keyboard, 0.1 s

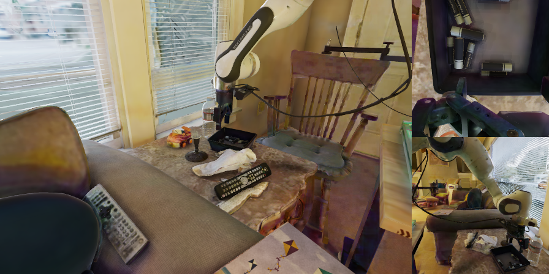R 77 385 948, 0 100 0, -45 0 -89, 88. Camera 476, 0 42 91, 100 -1 0

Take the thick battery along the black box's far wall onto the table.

> f3 x2
